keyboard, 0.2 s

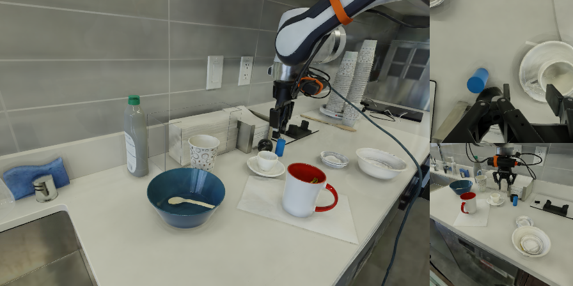R 230 278 688, 6 100 -2, -59 2 -81, 50. Camera 393, 3 43 90, 100 -8 0

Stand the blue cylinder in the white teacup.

> d16 w18
